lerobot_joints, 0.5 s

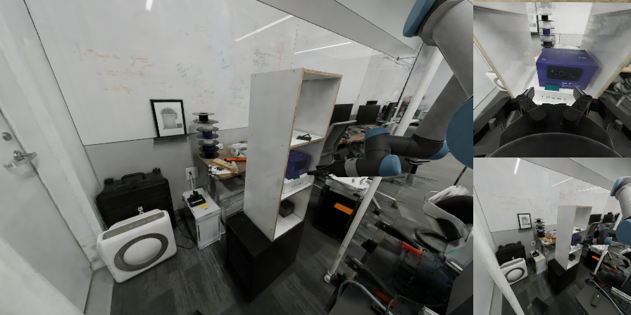R joints -233 -36 114 -33 41 141, 536 -181 -141, 88 9 -46, 11 -99 3, 85. Camera 168 511 216, 78 -48 -40, -52 -85 2
{"j1.pos": -233.3, "j2.pos": -36.2, "j3.pos": 114.4, "j4.pos": -33.3, "j5.pos": 40.6, "j6.pos": 140.8, "grip.pos": 100}

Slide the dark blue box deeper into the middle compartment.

{"j1.pos": -232.5, "j2.pos": -35.2, "j3.pos": 113.9, "j4.pos": -33.3, "j5.pos": 41.2, "j6.pos": 142.5, "grip.pos": 100}
